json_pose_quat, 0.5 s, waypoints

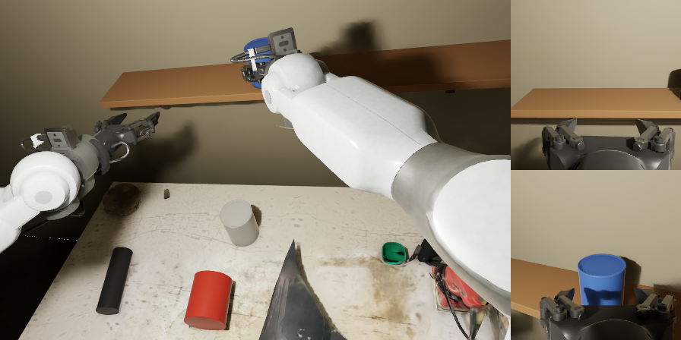R 843 -28 503, 86 37 -34, 39 -92 -1, 89. L 686 249 487, 97 0 -26, 0 -100 0, 89. Camera 157 -210 894, 64 27 -72, 18 -96 -20
{"right": {"position": [0.843, -0.028, 0.503], "rotation": [0.117, -0.804, -0.161, -0.560], "gripper": 0.089}, "left": {"position": [0.686, 0.249, 0.487], "rotation": [0.000, 0.793, -0.002, 0.609], "gripper": 0.089}}

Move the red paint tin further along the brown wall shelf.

{"right": {"position": [0.898, -0.002, 0.479], "rotation": [0.115, -0.804, -0.162, -0.560]}, "left": {"rotation": [0.001, 0.793, -0.003, 0.609]}}
